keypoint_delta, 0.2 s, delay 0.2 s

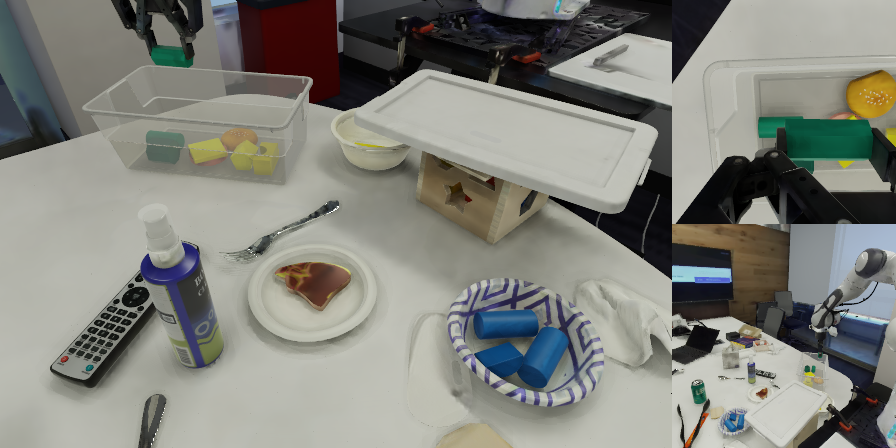R -271 239 723, 2 100 9, 98 0 -22, 60. Camera 405, 0 65 76, 100 0 0

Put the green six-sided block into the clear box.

R496498505541500492462500513
